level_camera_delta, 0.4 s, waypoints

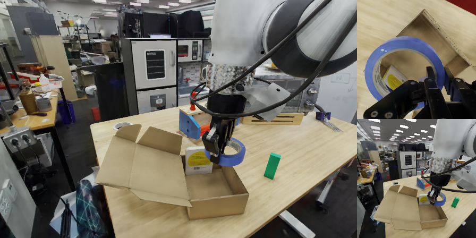R 98 266 332, -1 100 -1, -61 -2 -80, 15. Camera 422, 1 45 89, 100 -2 0

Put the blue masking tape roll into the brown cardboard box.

R481509496501501498485
